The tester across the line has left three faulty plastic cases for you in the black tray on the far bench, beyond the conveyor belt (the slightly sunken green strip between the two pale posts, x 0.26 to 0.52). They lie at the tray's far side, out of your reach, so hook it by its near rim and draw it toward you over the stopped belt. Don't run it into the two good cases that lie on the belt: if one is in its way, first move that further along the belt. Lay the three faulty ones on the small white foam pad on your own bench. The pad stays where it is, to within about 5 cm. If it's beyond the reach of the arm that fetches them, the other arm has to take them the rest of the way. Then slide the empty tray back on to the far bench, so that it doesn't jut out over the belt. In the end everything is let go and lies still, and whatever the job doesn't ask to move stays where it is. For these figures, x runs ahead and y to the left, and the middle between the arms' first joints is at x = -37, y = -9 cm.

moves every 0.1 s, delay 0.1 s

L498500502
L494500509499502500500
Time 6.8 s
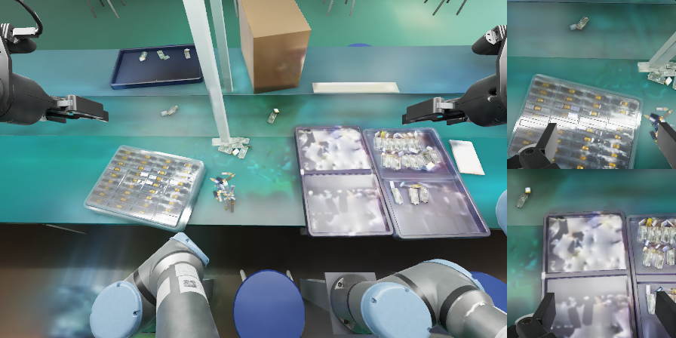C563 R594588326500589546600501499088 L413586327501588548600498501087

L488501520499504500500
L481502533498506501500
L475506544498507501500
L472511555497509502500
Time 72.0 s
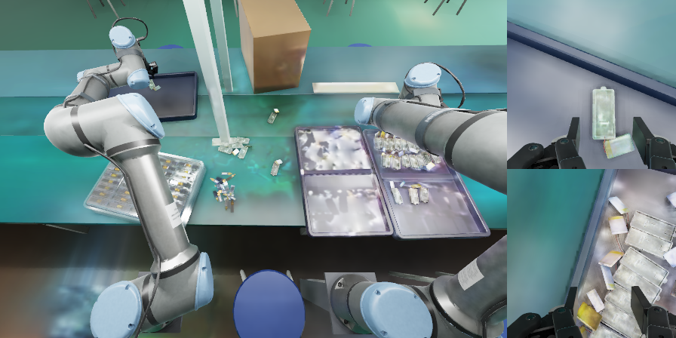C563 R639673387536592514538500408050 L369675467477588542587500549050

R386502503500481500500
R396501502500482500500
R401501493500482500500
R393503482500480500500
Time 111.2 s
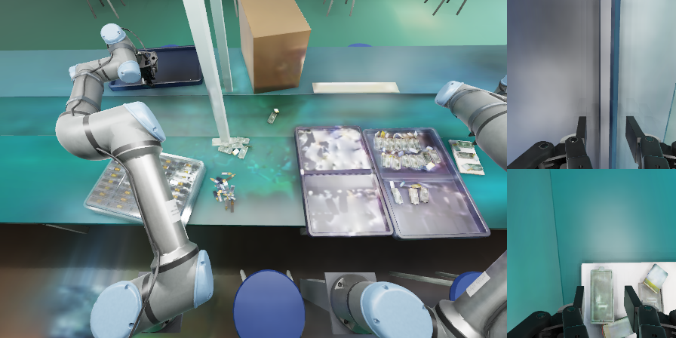C563 R730679375538592494486500401038 L372682469497595532509532406038

L499491497
R500495500500500500516 L499488497500500500516
R500489500500500500516 L499485496500500500516
R500484500500500500516 L500481494500500500516
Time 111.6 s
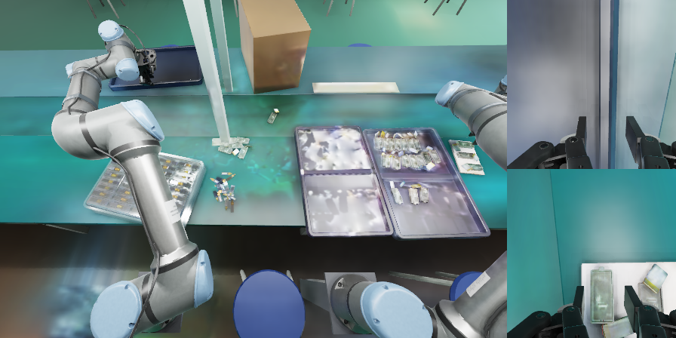C563 R730677375538592494486500401051 L372678468497595532509532406049

R500483500 L500482494500500500505
R500484500 L500482494
R500487500 L499485496
R500493500 L499490498
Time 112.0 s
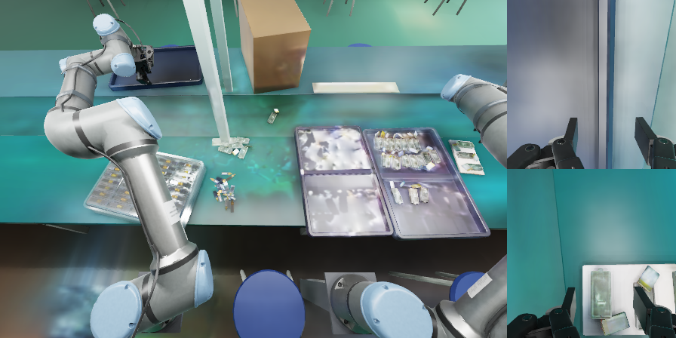C563 R730672375539592494486500401054 L372673466497595532509532406054

R500498500 L499495499
L499497500
L499497500
L499497500
L499498500
L500498500
L500498500
hold
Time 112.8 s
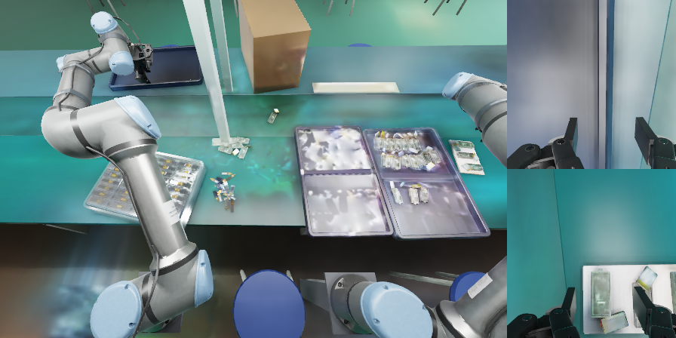C563 R730671375539592494486500401054 L372672466497595532509532406054

hold
hold
hold
hold
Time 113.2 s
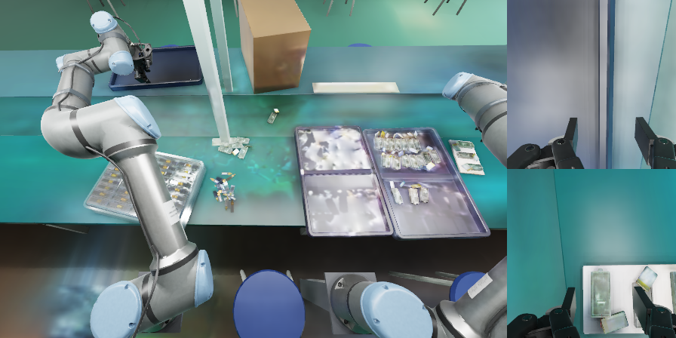C563 R730671375539592494486500401054 L372671466497595532509532406054

hold
hold
hold
hold
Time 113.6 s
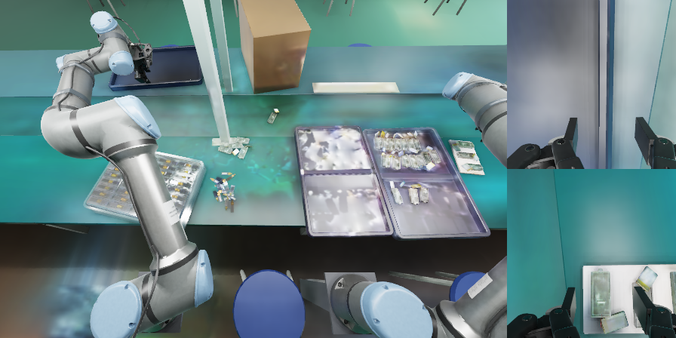C563 R730671375539592494486500401054 L372672466497595532509532406054

hold
hold
hold
hold
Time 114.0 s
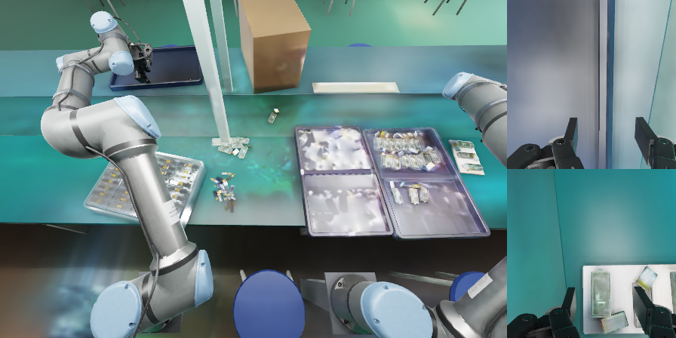C563 R730671375539592494486500401054 L372672466497595532509532406054

hold
